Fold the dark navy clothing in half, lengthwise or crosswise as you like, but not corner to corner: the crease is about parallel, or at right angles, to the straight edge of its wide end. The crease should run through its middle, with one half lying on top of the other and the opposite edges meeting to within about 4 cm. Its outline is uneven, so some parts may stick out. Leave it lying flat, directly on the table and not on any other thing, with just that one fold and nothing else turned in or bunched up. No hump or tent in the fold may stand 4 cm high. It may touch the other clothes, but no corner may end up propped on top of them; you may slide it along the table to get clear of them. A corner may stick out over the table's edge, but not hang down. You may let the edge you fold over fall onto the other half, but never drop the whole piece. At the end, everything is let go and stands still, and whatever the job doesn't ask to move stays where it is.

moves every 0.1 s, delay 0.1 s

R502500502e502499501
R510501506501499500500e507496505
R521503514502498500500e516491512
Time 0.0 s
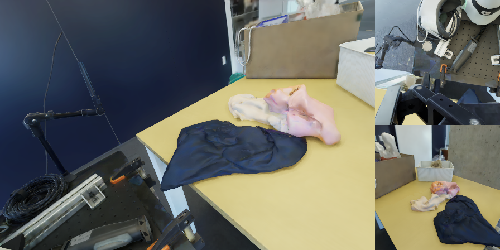C530 R449482302486594468430513570087e362423259

R536505523504497500500e527486520
R551508532505495500500e540482529
R564513540507494501500e552479537
R577519546508493502500e564480545
R588527549508493502500e575483550
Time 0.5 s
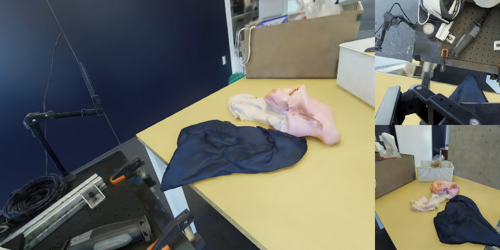C530 R464486313490596473426511567087e373419267

R597536551509493502500e585488554
R604546552509492502500e593496555
R609556552510492502500e599506554
R612566550510492501500e603517552
R582550536508494501500e577516538
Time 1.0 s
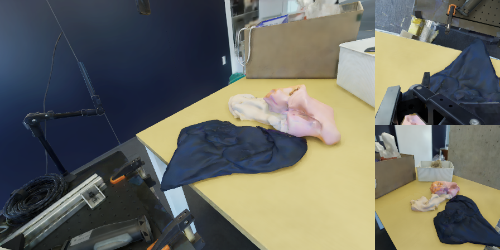C530 R498503331493598483421505561087e399418283

R582557532508495500500e577525534
R584564530509495499500e577533531
R591577530510494497500e582543530
R592592527510494497500e586554529
R588601522509494498500e585562526
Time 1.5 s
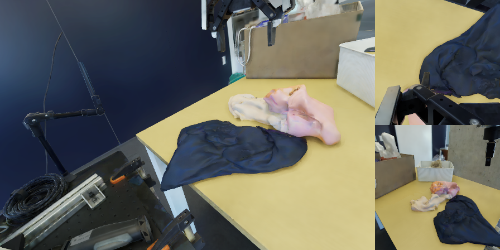C530 R528528341496600492418502557087e427428296

R580602518509495498500e579567521
R571597514509496497500e569568515
R562589510508496496500e558566510
R551578507507497496500e547560506
R541564505507497497500e537552503
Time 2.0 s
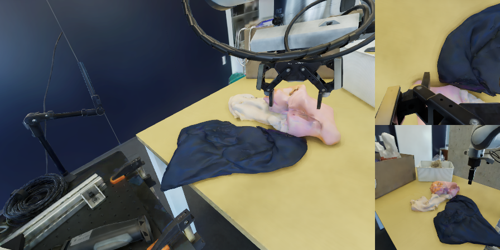C530 R551565344500600499415501553087e449448302

R532549505506498497500e527542501
R523532505505498498500e518530500
R515516505504498499500e511518499
R509505506503498499500
R506499506503499499500
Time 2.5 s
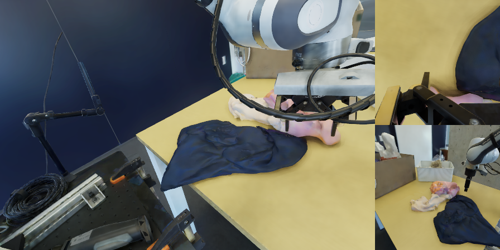C530 R558578344502600502415501553087e457460304

R504498505503499500500
R502500504
R501501503
R500502502
hold
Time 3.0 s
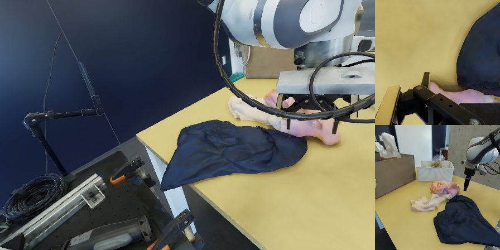C530 R559577345502600504415500552087e458460304

hold
hold
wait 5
R503510507
R506519512
R507525516
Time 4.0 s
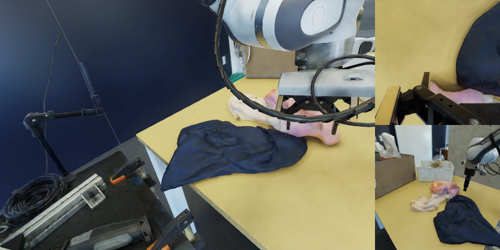C530 R559579346501600505414499552087e459462304

R508524515
R507523512
R507519509
R506516506
R505513505
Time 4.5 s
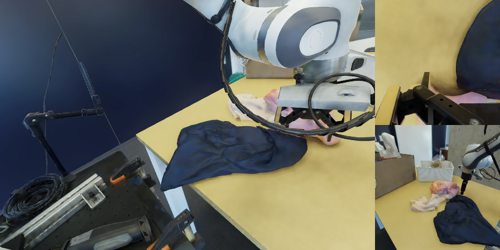C530 R560587350501600505414498551087e461469305

R504512504
R503508504
R502508503
R502508503
R501508503
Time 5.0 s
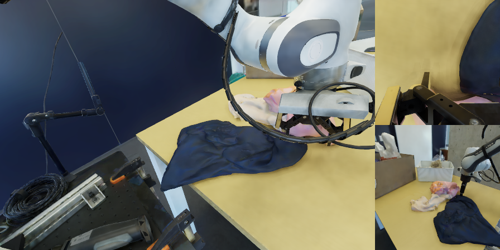C530 R561591350501600505414498551087e462472306

R501506503
R501505503
R501503503499502499460
R501501502499502499460
R501501502499502499460
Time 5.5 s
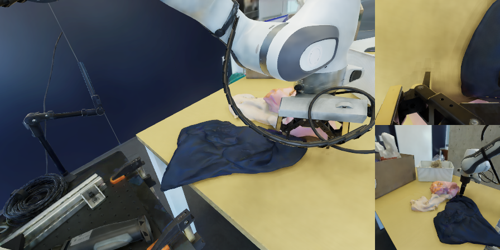C530 R561593350501600505414498551076e462474306

R500500502499502499460
R500500502499502499460
R500500501499501499460
R500501499499501499460
R500501497499500500461
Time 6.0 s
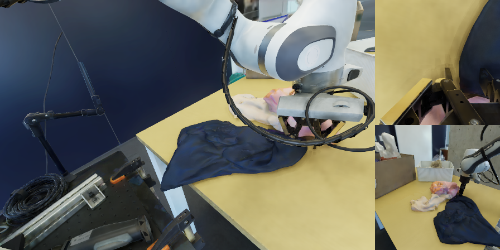C530 R562592352502600506414499552031e462474307

R499502495498500500470
R499502495498500500479
R499502496499500500488
R498501498499500500493
R498501498500500500493
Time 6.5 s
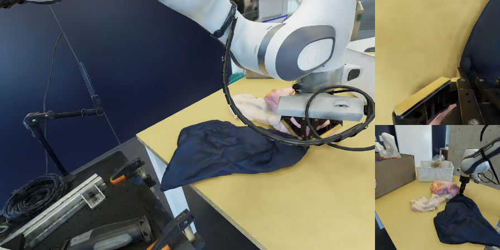C530 R562592351503600505415500552008e462474307

R498501498500500500493
R498501498
R498501498
R498501498
R498501498
R498500498
R498500498
R498500498
R498500498
R498500498
R498500498
R498500499
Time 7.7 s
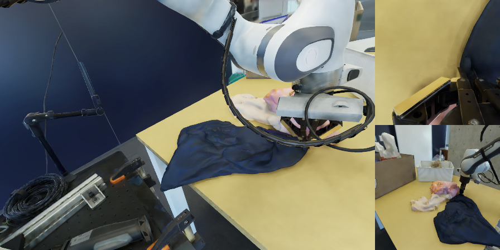C530 R562592351503600505415500552008e462473307

R498500499
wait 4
R495487499503499499493
R490474498506498498493
R482454500509496495493
R476433505513493492493
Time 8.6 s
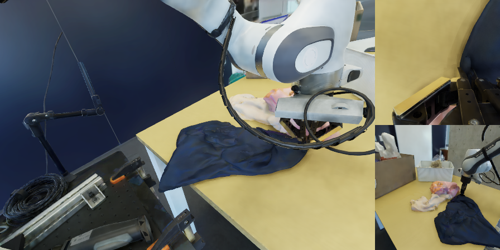C530 R560591349504600507415500552008e460467305

R467420511513490490493
R470433511510492493493
R464434512509491492493
R458438515507490491493
R453437518507488489493
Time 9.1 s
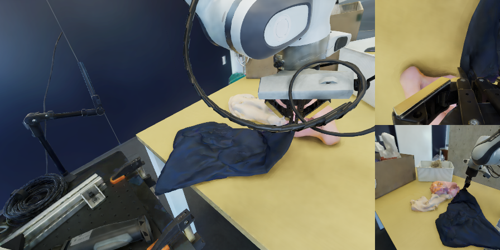C530 R550571352511598518410502544008e450448298

R451442518505488489493
R453447517504489490493
R457453515503490490493
R472463510502493492493
R473468511502494492493
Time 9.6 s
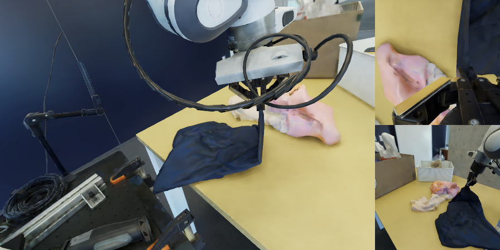C530 R531558357517596522406510531008e436433295

R473470513501493492493
R469470518500492491493
R478472516500494492493
R475473517500494492493
R474475518499494491493
